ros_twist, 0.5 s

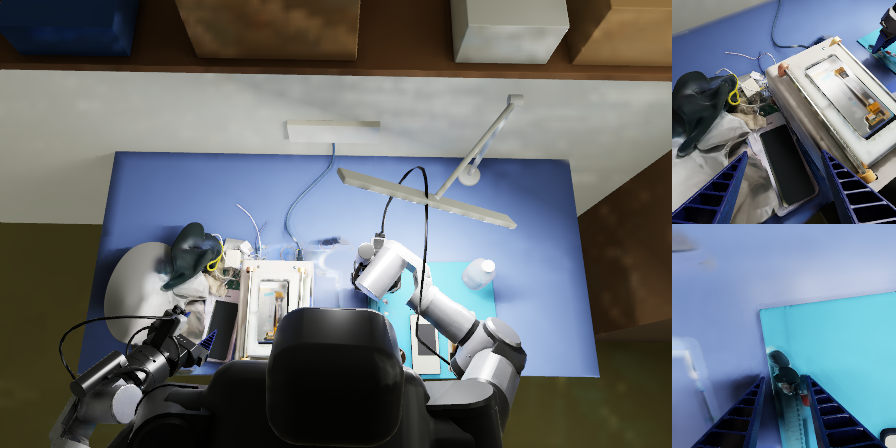R 318 -124 21, 14 2 -99, -7 -100 -3, 41. L 192 278 190, 63 -39 -67, -51 -86 2, 73. Camera 50 -23 1340, 32 0 -95, 2 -100 0

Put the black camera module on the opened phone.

right_twist: {linear: {x: 0.000, y: 0.000, z: -0.001}, angular: {x: 0.01, y: -0.01, z: 0.00}}
right_gripper: {position: 0.011}
left_twist: {linear: {x: 0.000, y: 0.000, z: 0.000}, angular: {x: 0.00, y: 0.00, z: 0.00}}
left_gripper: {position: 0.072}
